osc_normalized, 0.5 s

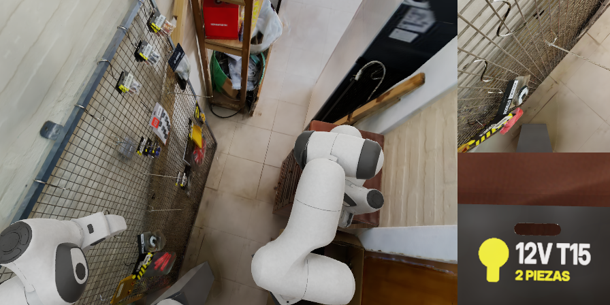R 40 -638 46, 0 0 -100, 61 -79 0, 40. L 321 233 501, -2 0 -100, 1 -100 0, 78. Camera 169 -118 1219, 29 -13 -95, -44 -90 -2

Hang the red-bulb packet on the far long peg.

[0.747, 0.125, 0.356, 0.103, -0.129, 0.109, 0.05, 0.000, 0.000, 0.000, 0.000, 0.000, 0.000, -1.00]
